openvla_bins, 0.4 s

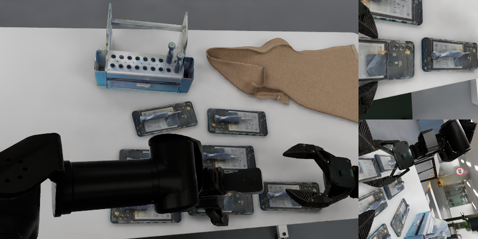R 227 120 827, -99 -10 6, 12 -75 65, 94. L 117 205 904, 37 34 86, 3 92 -38, 74. Camera 889, 15 -39 -91

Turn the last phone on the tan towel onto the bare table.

128 128 128 128 128 128 254 128 128 129 127 129 128 255
